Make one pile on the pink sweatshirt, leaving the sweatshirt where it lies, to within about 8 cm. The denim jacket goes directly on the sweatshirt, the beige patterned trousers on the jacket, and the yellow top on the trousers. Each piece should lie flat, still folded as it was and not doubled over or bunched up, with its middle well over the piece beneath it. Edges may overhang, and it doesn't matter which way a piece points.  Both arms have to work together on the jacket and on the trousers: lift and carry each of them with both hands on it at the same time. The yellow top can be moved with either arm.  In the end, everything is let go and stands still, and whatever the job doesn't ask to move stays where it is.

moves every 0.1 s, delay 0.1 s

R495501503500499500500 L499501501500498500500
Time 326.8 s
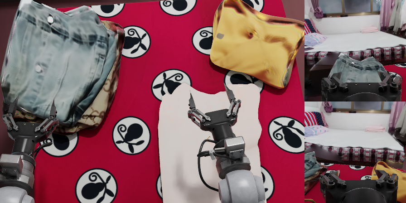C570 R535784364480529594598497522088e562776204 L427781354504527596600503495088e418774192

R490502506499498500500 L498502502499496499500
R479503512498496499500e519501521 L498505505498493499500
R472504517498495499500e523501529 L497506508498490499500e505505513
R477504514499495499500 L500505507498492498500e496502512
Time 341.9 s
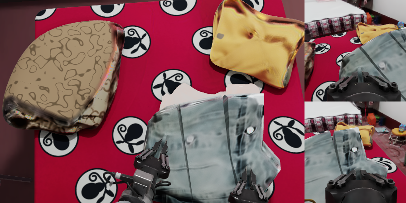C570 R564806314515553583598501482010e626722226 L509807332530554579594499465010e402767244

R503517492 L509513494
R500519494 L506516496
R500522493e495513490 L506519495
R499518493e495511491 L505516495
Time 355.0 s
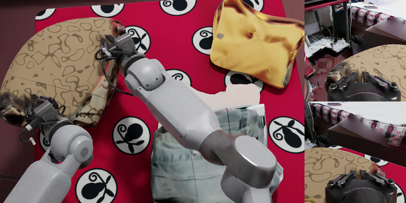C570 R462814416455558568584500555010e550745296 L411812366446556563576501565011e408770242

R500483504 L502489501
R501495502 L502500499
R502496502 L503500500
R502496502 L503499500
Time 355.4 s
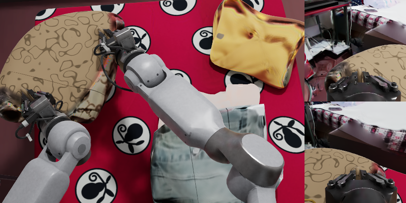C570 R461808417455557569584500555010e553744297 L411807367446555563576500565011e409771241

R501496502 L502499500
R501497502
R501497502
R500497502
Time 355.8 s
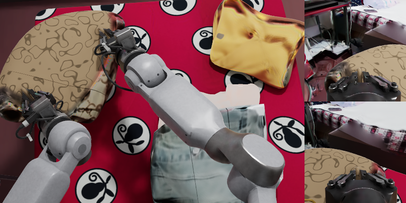C570 R462808417455556569584500555010e553744297 L411807367446555563576500565011e409771241

R500498502
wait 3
R504495498 L502497499
R507492495500502500491 L504494497500501500490
R516487487500505500491 L509487494500504500490
R521484479500506500491 L512483491500506500490
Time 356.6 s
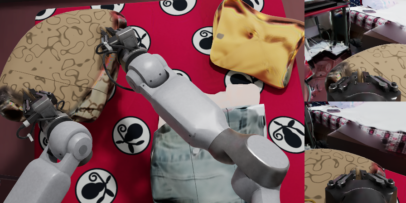C570 R464805416457556571585500552010e557745296 L413805366447555564577500564011e409771241

R524483475500506500491 L514484490500507500490e500505484
R523486474500506500491e532504485 L514488490500507500490e502506483
R523490473500506500491e529503486 L514491490500507500490
R523493473500506500491 L515493491500507500490
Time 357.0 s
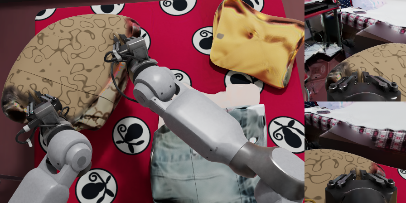C570 R475799407464556575590500543010e569748290 L419800363454555569583500555011e408772236

R523497471500506500491 L515496491500507500490
R524499471500507500491 L516497491500508500490
R514500480500504500491 L509498494500505500490
R513499480500504500491e516498492 L510498494500505500490
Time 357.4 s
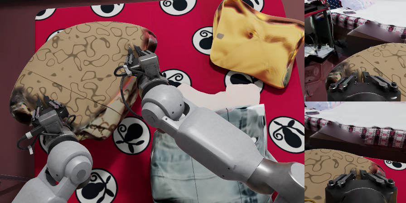C570 R485797398472556578594500534010e578750283 L425798360461555574588500547011e405772232

R520499476499506500491e519498489 L514497493501506500490
R524500471499506499491 L517497490500508500490
R513500480500503500491 L510498494500505500490
R513500480500504500491 L511498495500505500490
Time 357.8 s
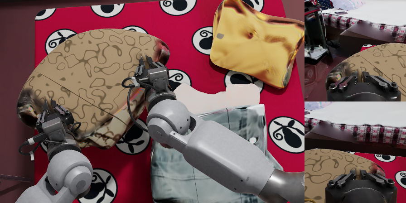C570 R494796390479556580597500526010e585750278 L431797357467555577592500539011e402771229

R520500475500506500491 L516499493500507500490
R523501470500507500491 L519499491500508500490
R513501480500504500491 L512499494500505500490
R512500480499504500491 L512499495501505500490
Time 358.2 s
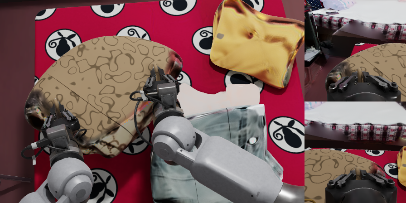C570 R502796382486556582599500517010e590752272 L437797354474555579595500531011e400770227

R519500474499506500491e513500485 L518499494501507500490e487492501
R522502469500507500491 L522500492500509500490e485490503
R512502479500504500491 L514498496500506500490
R512502479500504500491 L514498496500506500490
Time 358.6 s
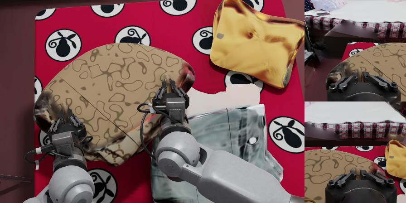C570 R511796373494556583600500507010e594752267 L443797352481555581598500522011e396768226

R518500474500505500491 L519498494500507500490
R522502469499506500491 L523499492500509500490
R511501479499504500491 L514498496501506500490e487490506
R510501479500504500491e504506483 L513499495501506500490e487489508
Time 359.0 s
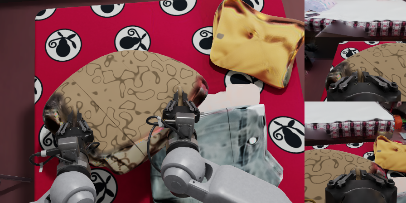C570 R519796364502556583600500498010e598752261 L450797349489555582599500513011e394766226

R517500475500506500491e506506477 L519498495501507500490
R522502469499507500491 L523499493500508500490
R513501480500504501491 L515498496500506500490
R512501480500504500491 L515497496501506500490e491492507
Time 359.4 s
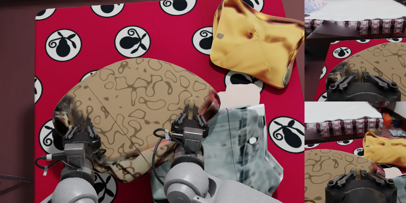C570 R527796356509556582599500489010e601754254 L456798347496556583600501504011e390764228

R517500474500506500491 L520497495501508500490e491491509
R521501469500507500491e505505471 L525499492500509499490
R512500480500504500491e501508475 L516499495500505499490
R512502479499504500491 L516499495500506500490
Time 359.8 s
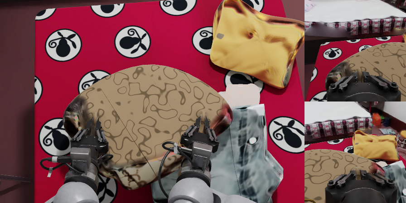C570 R535796347517556581598500480010e603754246 L464797345505555583600500494011e388761230

R516500475500506500491 L521498495500508500490e496494510
R520501469499507500491e502504469 L527498492500509500490e496494512
R512501480499504500491e498507472 L518498495501506500490
R512501479500505500491 L519499495501506500490
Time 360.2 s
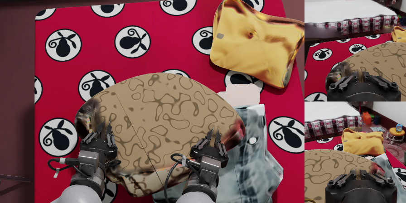C570 R543796338524556579596500471011e604755237 L471797342512556582599500485011e387760232

R515500474500506500491 L524499494500507500490
R519502469499507500491e498503464 L529500491500509500490
R512500480500504500491e493507464 L520498495501506499490e497494512
R511502479500505501491 L519499494500506499490e497493514
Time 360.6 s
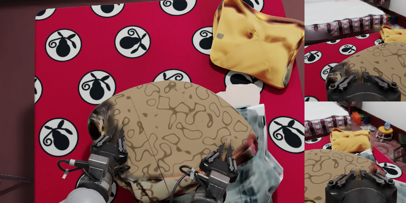C570 R550796328532556577592499462011e604756227 L480798340520555581597501476011e388760234

R515501474500506501490 L524499494500508500490
R519501469499507500490e494499460 L529500492500509500490
R512501480499504500491e489503463 L520499495500506500490
R512503480499503501491 L518501493500505500490
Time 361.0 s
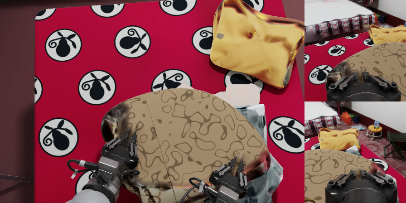C570 R558796319539556573588500453011e603756215 L489798337528555579594501467011e388759239

R518502476500504500490 L524501490500505499490e505499513
R523503472500505499491e499486459 L530502487500506499490e507500516
R514502483e489495461 L519501493501504500490
R515508483 L518507491
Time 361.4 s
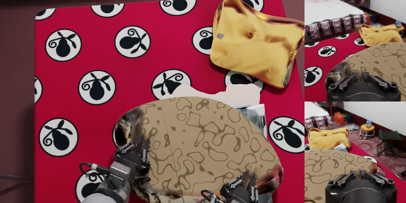C570 R565797311544555571585500447011e603753202 L498798333533555576592500460011e390759242

R518510483499500501490 L521510489500502500490
R520511480498501499490e499481466 L523512487e513506507
R511506488e486493466 L513508492
R507511491 L508510495
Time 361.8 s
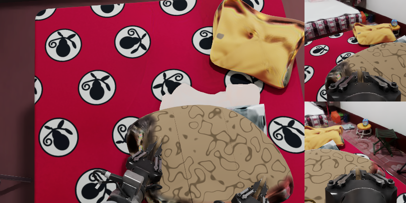C570 R572800305545556570584500446010e603747192 L505802329535555576591500458011e394762244

R505513495 L506512498
R504514495e489498482 L505514497
R503512495e485500480 L504512497
R502511494 L503509498
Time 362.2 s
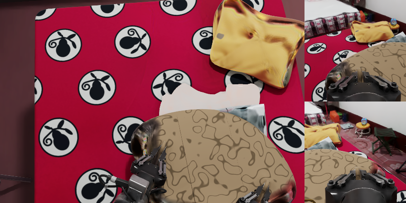C570 R575805303545556570584500446010e600747186 L508806328535555576591500458011e396763244

R502509496 L503508499
R501508497 L502507499
R501509496e491499489 L502508498
R501509496e490499487 L502509498
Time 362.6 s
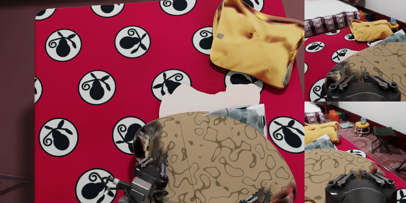C570 R576807303545556570584500446010e598747183 L509809327535555576591500458011e397764244

R501507495 L502507498
R500504497 L500504499
R499503498 L499502500
R498502498 L499502500
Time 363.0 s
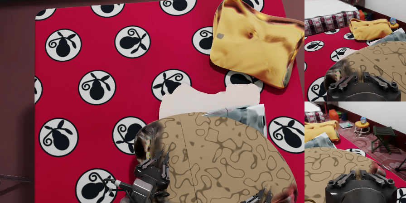C570 R576809302545556570584500446010e596747181 L510810327535555576591500458011e398764244

R498502498 L499502500
R498502498 L499502500
R498502498
R498502498
R499501499
R499501499
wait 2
R499500500500500500517 L500500501500500500516
R499500500500500500517 L500500500500500500516
R500500500500500500515 L500499500500500500514
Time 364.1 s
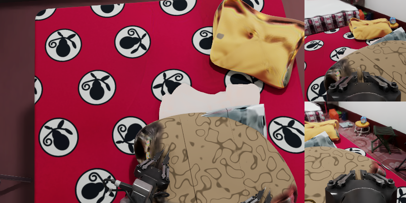C570 R576809302545556570584500446017e596747180 L510811327535555575591500458017e398764244

R501499500500500500505 L499498502500500500505
R501496501 L499495503
R502492502e495499494 L500491504
R504484506e495500494 L499482506501499500500
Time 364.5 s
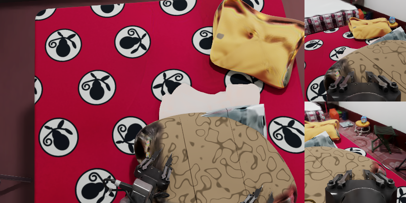C570 R576809302545556570584500446026e595747180 L510810326536556575590500457027e398764244

R504477509 L498476508
R504473522502501500508 L488472511503497499505
R502472533503501499508 L476472513504495499505
R502476538504501499517e480531520 L467480511504494499511
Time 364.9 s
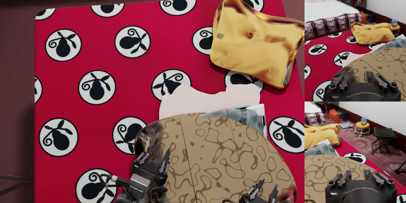C570 R577801307545556569584499446030e593750182 L506802329533554577592501460029e396763244

R499483538503502500513e473533520 L466486510504493499508
R501488536502503499508 L464490508504493499505
R501492524 L478493504502496499500
R500495523502501499510e483518516 L477494504502496500508
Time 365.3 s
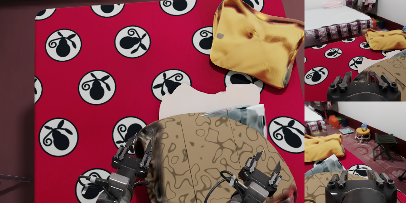C570 R577794322547553570583500444044e585762191 L493797332527550582595501468038e389759240

R499496529501501500510e478522522 L471492506503495499508
R501492536502502500507 L463492508504493499506
R502494525 L476494505503495499500
R501498524500501499505 L476494504503496500508
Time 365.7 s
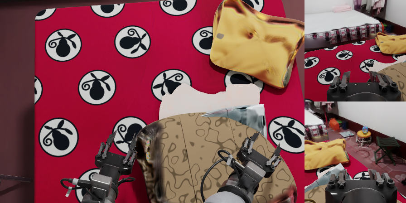C570 R576792333548551571582501443053e579769200 L482795334521546586597501475046e383755236

R500501530 L469492506503495499508
R500499538501502500500 L463491508504493499505
R500501525 L477493505503495500500e493496487
R500503524 L476494504502496500508e493496487
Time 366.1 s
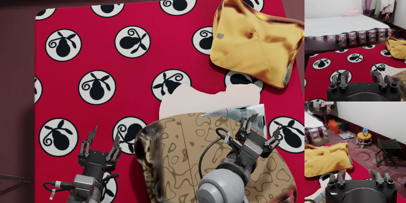C570 R576791344550551570581501442057e575774212 L470792336515542589598501483053e378751232

R500505530 L470493506503495499508
R500504537500501500500 L462491508504493499506
R500504525 L476494505503495500500
R500506525500501500500e500500528 L477494505502496500507
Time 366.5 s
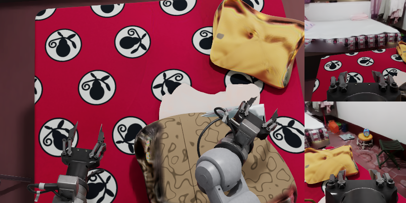C570 R576792356551550570581501441057e572776223 L459790338509539592599501490060e374748227

R500507531499502500500e500499533 L473493505503495499507
R503504537 L466492507504494499505
R503503525 L478495504502496500500
R501508523 L484497503501497500500
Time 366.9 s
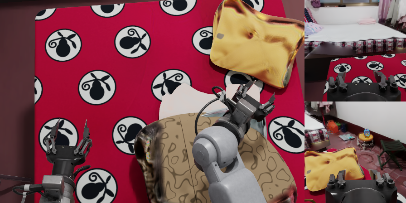C570 R576794368552551569580500439057e571776235 L449787340503535594600500497067e371744224

R499511530500501501500 L485497503501497500500
R500510536 L483496504502497500500
R501507523e501495524 L488497503e498499493
R502510522499502500500e502493524 L494499501e500501494
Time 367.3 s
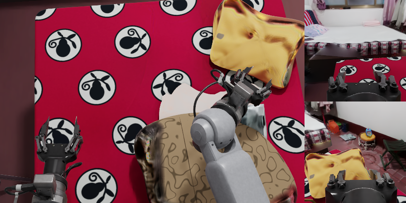C570 R575797379552551568579502439057e568775245 L443786341500533594600500500067e370742223

R503512529 L497499500
R503512535 L498499501
R501511522
R502511522500502499500
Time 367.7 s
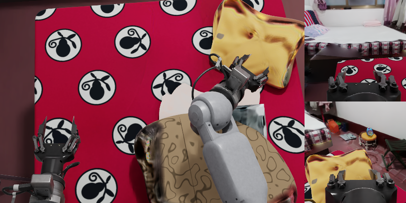C570 R575801390553552567578501438057e567772256 L442786341499533594600500501067e369742221

R501513529
R500514535
R503511522499501500500e498489524
R503513520498502501500e498487524
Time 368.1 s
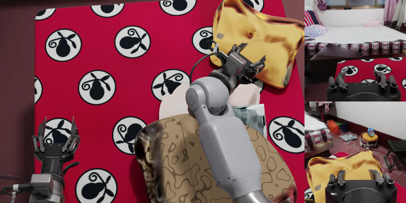C570 R575806401554551567577502437057e563769265 L442786341499533594600500501067e369742221

R506516526
R508516529
R504513518
R505513512498501501500
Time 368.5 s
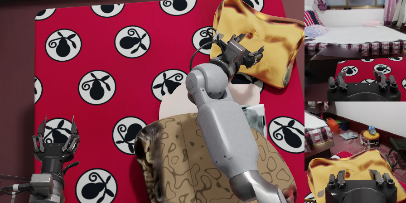C570 R576811411554552566577502436057e560764275 L442786341499533594600500501067e369742221

R505513511498501502500
R506513510498501501500e500488516
R506511508498501501500e502489514
R508507507
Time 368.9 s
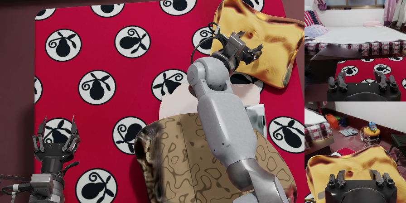C570 R576817415553556564576502435057e558761280 L442786341499533594600500501067e369742221

R510505505
R507505504499501500500
R504505504
R502504505499500501500
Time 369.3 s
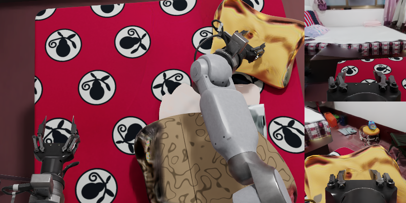C570 R579819418553556563576501435057e558758284 L442786341499533594600500501067e369742221

R502506504
R502503503
Re503496504
Re504497502
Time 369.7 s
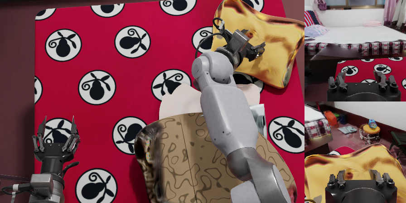C570 R579821419553558563576501435057e557756286 L442786341499533594600500501067e369742221

R505497500
R506498499
R505498500
R504499500
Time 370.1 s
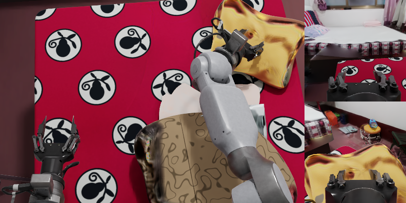C570 R578821419553557563576501435057e557756286 L442786341499533594600500501067e369742221

R503500500
hold
hold
hold
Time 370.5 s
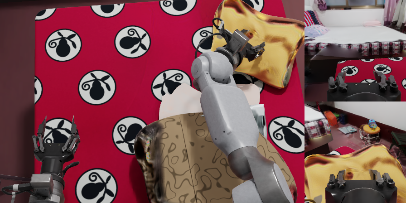C570 R579821419553557563576501435057e557756286 L442786341499533594600500501067e369742221

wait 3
R501507500
R502513500
R501518498
R497517499498500500500
R497514500
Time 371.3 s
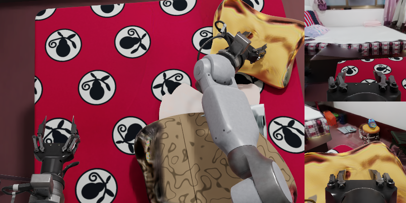C570 R581825419553557562576501435057e556755287 L442786341499533594600500501067e369742221

R496510501
R496508498500499500460
R495508497499499501460
R495508496499500501460
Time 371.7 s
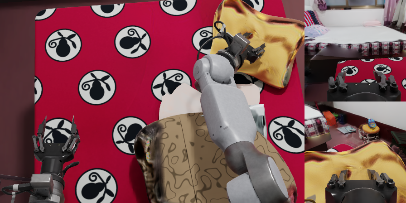C570 R582827420554557563576501435039e554753289 L442786341499533594600500501067e369742221

R496507496499500501471
R495507497499500501483e503498501
R496507497498500501491e504498502
R497504497498499500491
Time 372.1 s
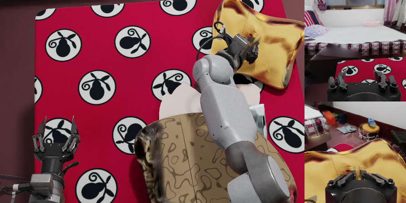C570 R581827420554557562575501434010e555753289 L442786341499533594600500501067e369742221

R497502497499499500491
R497494497
R498486498
R499476501
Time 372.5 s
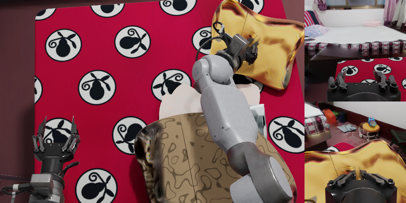C570 R581826419553558562576500435010e557754288 L442786341499533594600500501067e369742221

R499470502
R499469502
R499469504
R499481503
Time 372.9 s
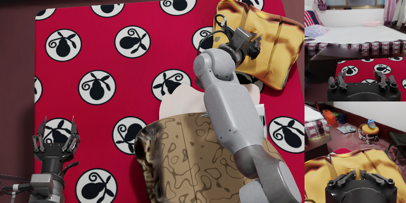C570 R581816418553558561576499435010e561754286 L442786341499533594600500501067e369742221

R500491502
R501497501
R502497501
R502497501
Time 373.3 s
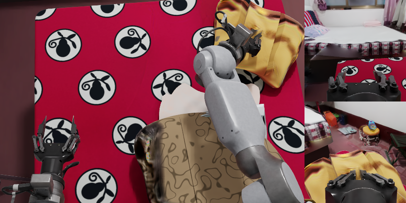C570 R580813419553558562576500435010e562754286 L442786341499533594600500501067e369742221

R502497501
R501498501
R500498501
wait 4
R499493500
R499487499
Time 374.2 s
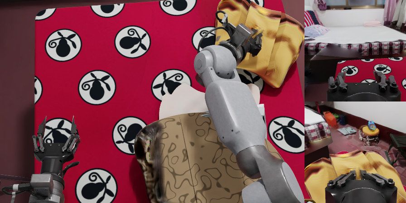C570 R580813419553558562576500435010e563754286 L442786341499533594600500501067e369742221

R498473498
R498463496500499501491
R496448497501498501491
R495442497
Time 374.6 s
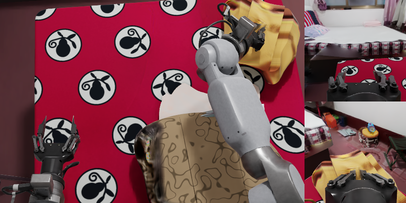C570 R580800418553558562576500435010e566754285 L442786341499533594600500501067e369742221

R491442494501497500491
R489444491501495500491
R485453481501493501491
R479464471501491501491
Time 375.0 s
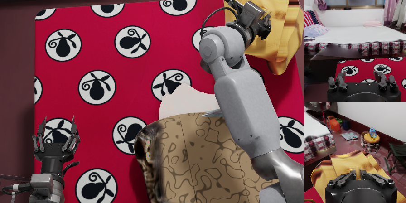C570 R578778414550558564579500438010e572753283 L442786341499533594600500501067e369742221

R476479468501489500491
R476488469501490500491e528503477
R478493469500491500491e530497480
R484494480500493499491
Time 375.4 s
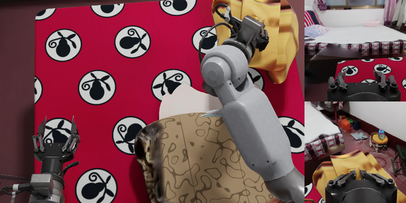C570 R570770401541558570586501449010e581756275 L442786341499533594600500501067e369742221

R483498479500493500491
R481502472499491500491e526494482
R478502468500490500491e532489480
R485499478500493499491
